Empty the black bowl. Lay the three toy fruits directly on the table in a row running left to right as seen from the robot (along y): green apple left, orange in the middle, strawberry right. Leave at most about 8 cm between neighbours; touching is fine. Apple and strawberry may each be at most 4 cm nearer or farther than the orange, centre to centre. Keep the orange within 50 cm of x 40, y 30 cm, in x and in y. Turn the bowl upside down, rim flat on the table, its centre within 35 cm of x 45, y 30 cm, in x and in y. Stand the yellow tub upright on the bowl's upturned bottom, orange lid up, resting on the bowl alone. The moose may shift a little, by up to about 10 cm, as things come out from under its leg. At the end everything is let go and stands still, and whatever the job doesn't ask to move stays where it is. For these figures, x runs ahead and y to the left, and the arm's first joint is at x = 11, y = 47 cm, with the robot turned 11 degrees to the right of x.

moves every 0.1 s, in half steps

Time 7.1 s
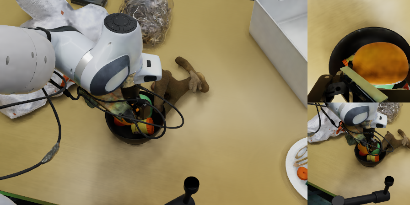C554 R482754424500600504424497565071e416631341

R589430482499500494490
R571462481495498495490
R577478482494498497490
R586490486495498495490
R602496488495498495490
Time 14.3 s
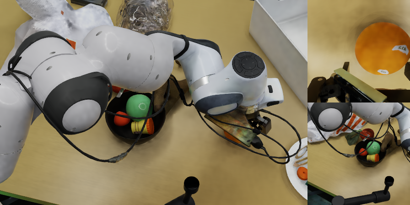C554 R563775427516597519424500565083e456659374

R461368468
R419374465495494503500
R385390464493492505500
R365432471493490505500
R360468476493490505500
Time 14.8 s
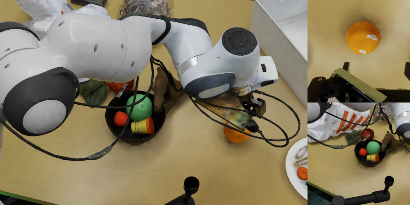C554 R552752425515597521420500560083e443645365

R366492479493490505500
R402502478493494503500
R410502479494496501500
R412500483494494499500
R403500486494492497500
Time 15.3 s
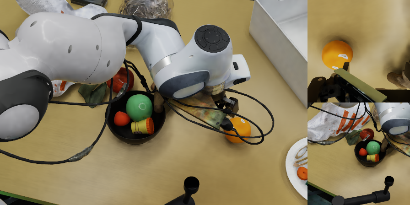C554 R534752424510598519416498554083e434639359

R423498490496494497500
R418496491497494495500
R414496492497494495500
R402498492497492495500
R420498493497494495500
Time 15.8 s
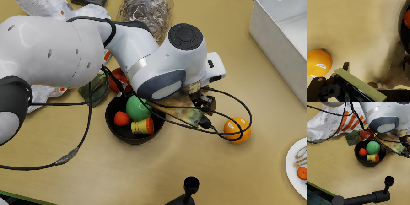C554 R521752424508598518413498549083e428635353

R418496493497494495500
R416496492497494495500
R405496495496492497500
R424496494499494496500
R422496494499494496500
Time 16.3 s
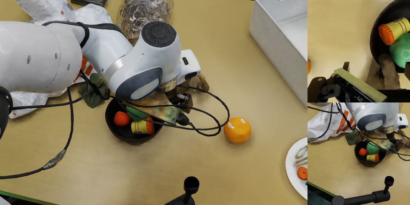C554 R505752425506598517409498542083e421632346

R418498493499494496500
R412500494497492495500
R430498495499494496500
R440506497499496494500
R450512497499498494500
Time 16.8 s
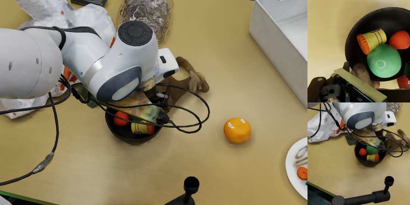C554 R491753425504599517407498537083e416631341

R454516495499498494500
R460516499
R468512498499498494500
R478512498
R486514499
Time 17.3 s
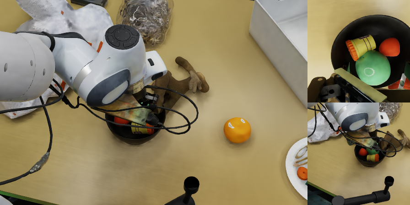C554 R485756426504599516406498534083e415631340

R490516500
R494518501
R493520503
R495520503
R497516504
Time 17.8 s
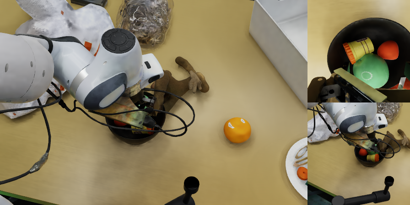C554 R484758425504599517406498534083e415631340

R499512504
R501510504
R501508504
R501508504
R501508504
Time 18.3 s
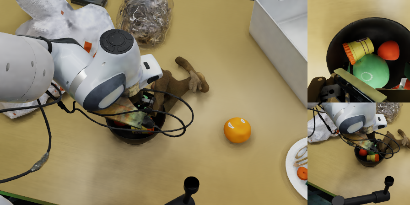C554 R484759426505598517406499535083e415631341

R502506502
hold
hold
hold
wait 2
R504506501508494500500
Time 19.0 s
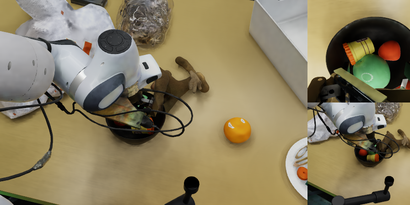C554 R484759426507598516406501535083e416631342

R506512501515488497500
R507524505521484496500
R509532508523482494500
R510542522517486495500
R512546533511490498500
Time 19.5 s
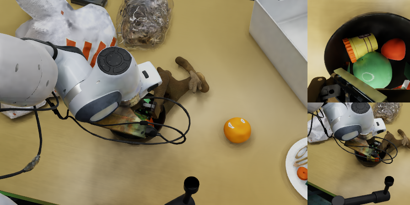C554 R485763428508596527404500529083e417631343

R510538532504492499500
R516534535
R520528536
R522526535
R522524533
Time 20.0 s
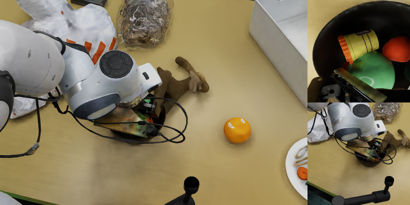C554 R485769433508595529404500527083e421633352

R520518526
R516518521
R513518519
R511520518
R510520520
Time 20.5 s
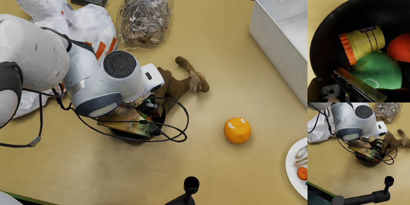C554 R487773435508595529404500527083e422635357

R510518520
R509512518
R507506516
R508502514
R508500514
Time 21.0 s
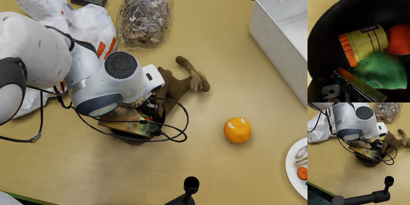C554 R487775436508596528404500527083e423636360

R508500512
R506500511
R505500507
R501500504
hold
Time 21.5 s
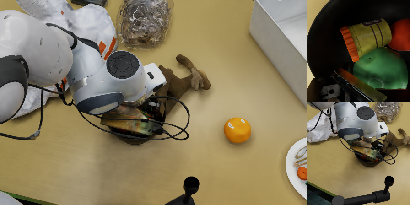C554 R488775437508595530403500526083e424636361

hold
hold
hold
R498500500500502500460
R498500500500502500460
R498500500500502500460
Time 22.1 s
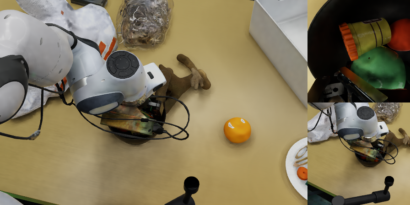C554 R488775438508595530403500526076e424636361

R498500498500502500460
R498500498500502500460
R498500498500502500460
hold
hold
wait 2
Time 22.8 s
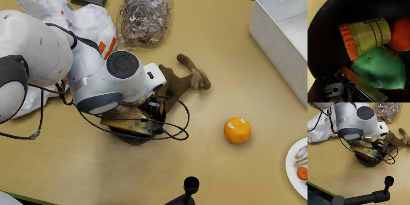C554 R488775438508595530404500526076e423636360

R498474489
R495450483
R492408468
R484374454
R493360442501510504490
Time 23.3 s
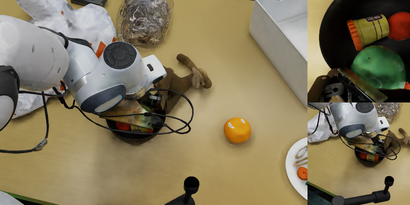C554 R489764437511595529404502528076e421634352

R507358430501520506490
R532392429499534506490
R549426436497542504490
R559462448495546503490
R565486457493548503490
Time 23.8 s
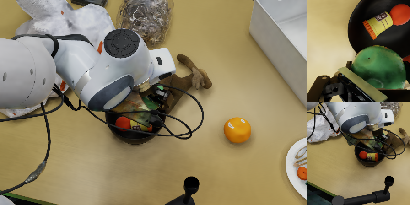C554 R497747429516594530413499550076e415631337

R571496467493548503490
R581498470493550503490
R588502476491550502490
R592506476491550502490
R595518479491550502490
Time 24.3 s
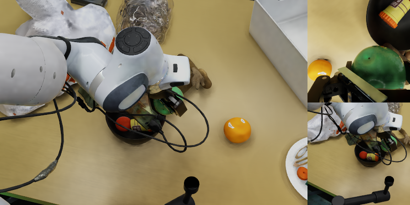C554 R509747425523594524434497575076e418632341

R599526480491550502490
R595546483491544502490
R592564489492536500490
R585572493492530500490
R573582499492520499490
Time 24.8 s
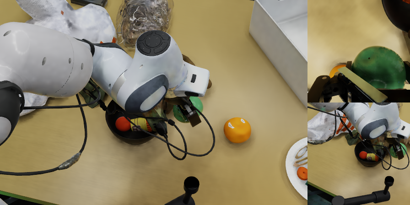C554 R522755423526595516455497589076e426635352

R565586502492510499490
R557582502494504499490
R545560500
R538550501
R532540502
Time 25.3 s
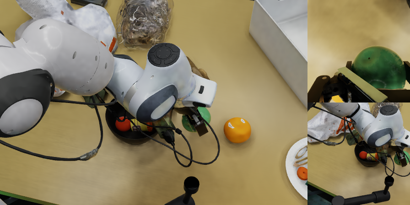C554 R528768424528595513458499591076e435640361

R530536504
R528534501
R526530501
R525526499
R523522498
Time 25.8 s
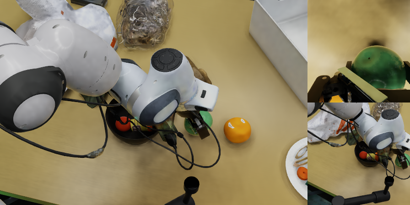C554 R530774425528595513459499591076e438643365

R523520496
R523520496
R521518496
R519514495
R517508495
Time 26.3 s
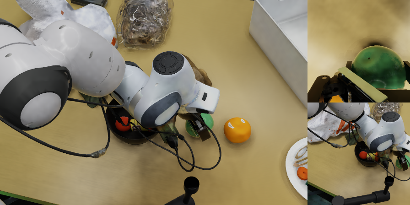C554 R531777426528595513460499591076e440644367

R517504495
R517502495
R513502494
R509502496
hold
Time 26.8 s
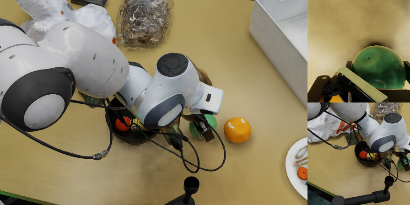C554 R533777425528595513458500591076e441645367

hold
R496500499
R494500499
R494500497
R496500497
R496500497
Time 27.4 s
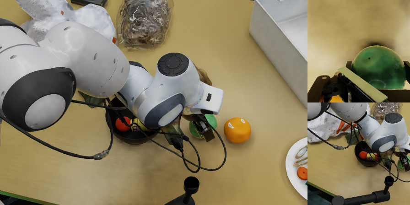C554 R533777425528595513458500591076e441645367

hold
hold
hold
R498500500500502500514
R498500500500502500507
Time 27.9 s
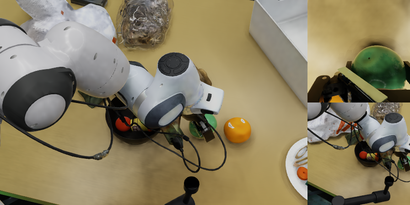C554 R533777425527595513458500591078e441645367

R498500500500502500507
hold
hold
hold
hold
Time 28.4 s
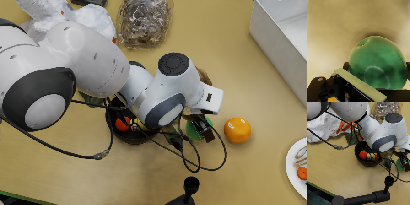C554 R533777425527595513458500591083e441645367

hold
hold
hold
hold
R491468494
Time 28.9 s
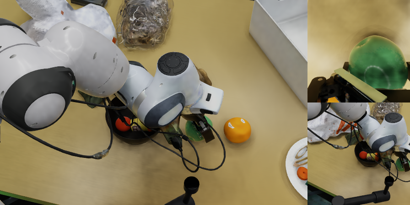C554 R533777425527595513459500591083e440644366

R481436490
R462396485
R445366478
R409368475497508504500
R380380476497514507500
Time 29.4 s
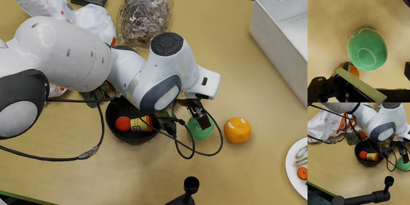C554 R527759425527596512461500592083e432638358

R369422482497520507500
R372456486497520507500
R380482488497522507500
R413496488497516506500
R418500493497516506500
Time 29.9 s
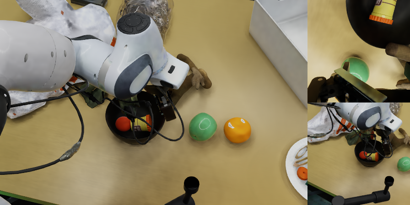C554 R508752425523597508473498596083e421632347

R416500494497518506500
R411498498495520505500
R427496497495514503500
R436502494495512503500
R447508492496510501500
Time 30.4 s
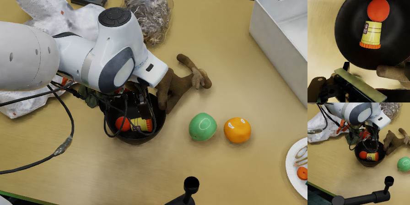C554 R493753427518598504485498599083e417631344

R453514491496510501500
R456514494498508502500
R465510493498506500500
R477512494
R485512493498502500500
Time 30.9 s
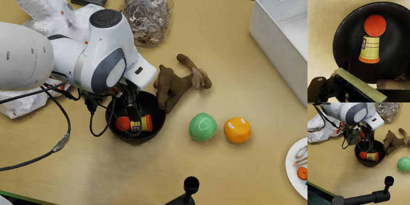C554 R487756427516599502491499600083e416631344

R489514494
R493516497
R494520499498500498500
R496520501
R497516504
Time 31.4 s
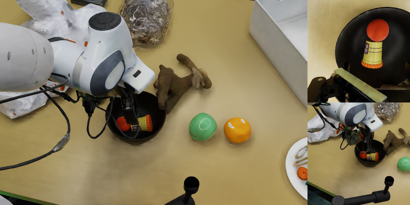C554 R485758425515599501492500600083e416631344

R499512506
R501510506
R503508507
R503508507
R503508505
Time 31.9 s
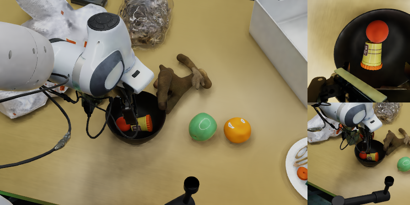C554 R485759426516599501492500600083e416632345

R504506503
R504502499
R505500497
R505498497
R502498498
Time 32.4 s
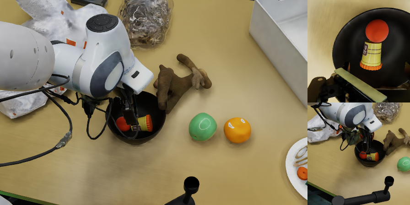C554 R485759426517599501491500600083e417632345

hold
hold
hold
R504506501500506508473
R510512502499510514473
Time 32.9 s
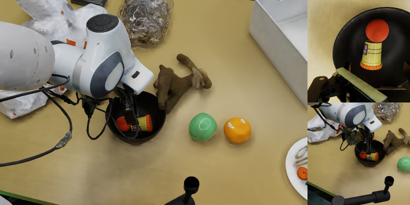C554 R485759426517599501492500600080e416632345

R513528505500512520476
R517538509500512524485
R517552509498506520494
R515556509495502513500
R510548510496500509500
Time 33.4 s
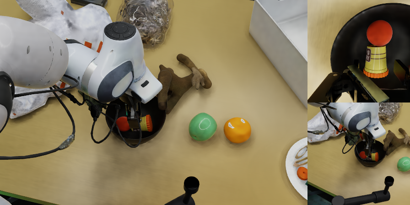C554 R487766425508600501499500600056e421633351

R510542512499498506500
R510534514
R510530512
R510526512
R510518510
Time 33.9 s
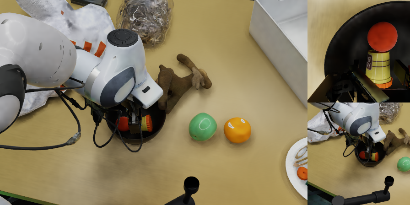C554 R487773426507600499499501600056e424635356

R510516510
R510516510
R510516510
R511518508
R511514508
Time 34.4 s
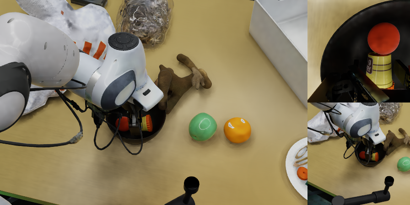C554 R487776426507600499499501600056e425636358

R511510508
R511504508
R508502510
R508500510
R508500510
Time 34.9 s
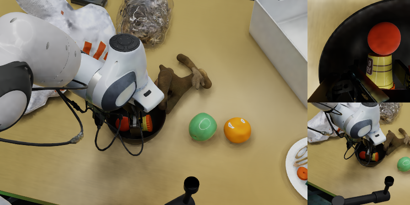C554 R488777426506600500499500600056e426636359

R509500508
R505502505
hold
R495500503
R494500501
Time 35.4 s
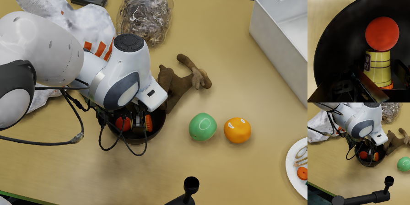C554 R489777427506600501498500600056e427637360

R494498499
R496498497
R497498495
R497498495
R497498495
R496498497
R496498497
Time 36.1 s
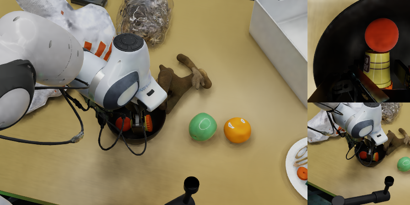C554 R489777427505600500498500600056e427637360

R498498498
hold
hold
R498496500500502500460
R500496500500502500460
R500496500500502500460
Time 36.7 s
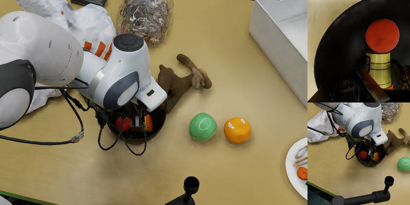C554 R488777427505600500498500600042e427637360

R500496500500502500460
R500498500500502500460
R500498500500502500460
R500498500500500500460
hold
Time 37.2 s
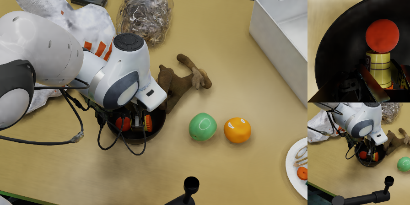C554 R488777427505600500499500600040e426636359

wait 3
R498472502
R498444502
R496402501
R494370501
R507358487502510498490
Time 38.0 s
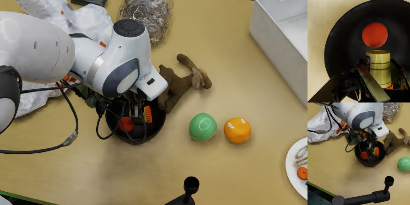C554 R488764427504600500499500600040e422634353

R520360471502520498490
R543396453502532500490
R562432440500542500490
R554470453500532500490
R559494454500536502490
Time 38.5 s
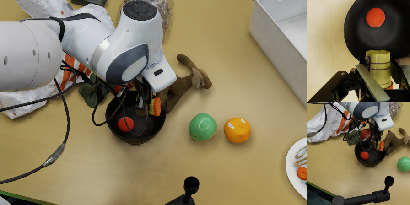C554 R495746420503600501519498598040e416631341

R563506455500540502490
R575508449499548504490
R583508446499552504490
R588510445501552506490
R589512447501552506490
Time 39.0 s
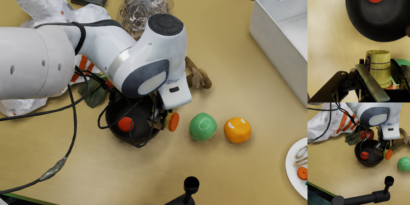C554 R506745409501600502547498588040e419632341

R589520447501554506490
R589528447499554506490
R579552456499548504490
R570574464497540504490
R562582475498532502490
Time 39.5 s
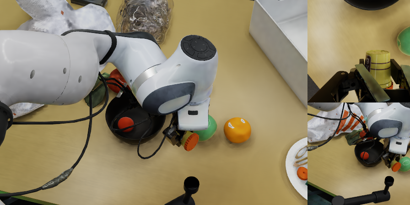C554 R517751399497600503571500570040e425633345

R551596489498522500490
R541602498498514498490
R534602502499510496490
R530580502499506494490
R526570501501502494490
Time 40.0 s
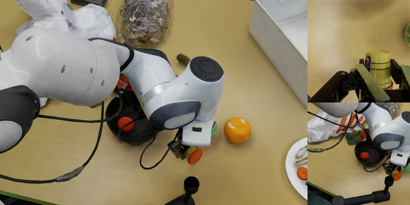C554 R520765398496600502577502564040e432637353

R520560502
R518556501
R516554501
R514550501501498494490
R514546501501498494490
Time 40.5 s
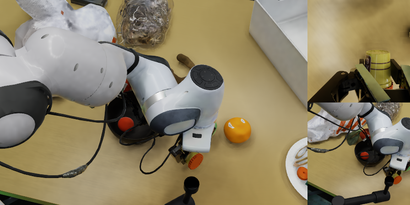C554 R521771398496600502578502563040e435638356

R512542500501496494490
R513540498503496494490
R513538498503496494490
R511536498503496494490
R511530496
